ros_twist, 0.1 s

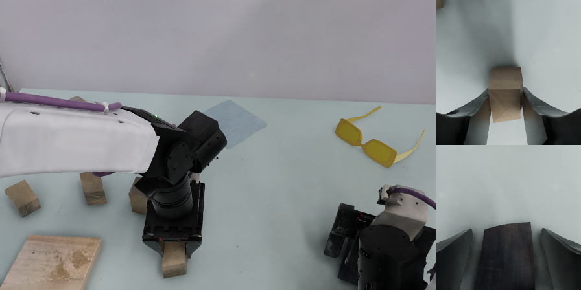R 358 -240 19, 93 -26 -26, -28 -96 -3, 87. L 310 85 29, 24 0 -97, 2 -100 1, 35. Camera -34 7 565, 75 3 -67, 5 -100 1

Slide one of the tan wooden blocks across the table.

right_twist: {linear: {x: 0.000, y: 0.000, z: 0.000}, angular: {x: 0.00, y: 0.00, z: 0.00}}
right_gripper: {position: 0.087}
left_twist: {linear: {x: 0.000, y: 0.000, z: 0.000}, angular: {x: 0.00, y: 0.00, z: 0.00}}
left_gripper: {position: 0.000}
